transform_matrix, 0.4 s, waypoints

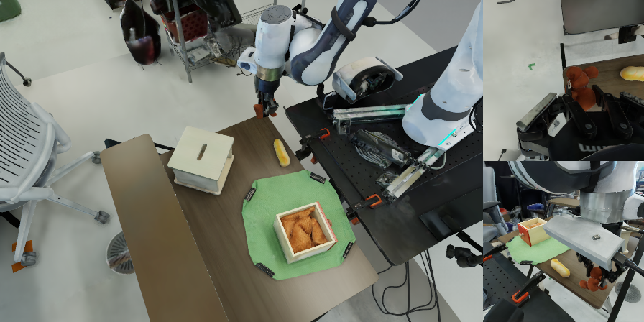R 444 -262 69, 1 -2 -100, 9 100 -2, 42. Camera 762 309 842, -19 -47 -86, -92 39 0
matrix: -0.996 0.087 0.009 0.444 0.086 0.996 -0.024 -0.262 -0.011 -0.023 -1.000 0.069; gripper: 0.042

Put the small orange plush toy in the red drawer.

matrix: -0.997 0.081 0.002 0.434 0.081 0.997 0.003 -0.258 -0.002 0.003 -1.000 0.088; gripper: 0.003
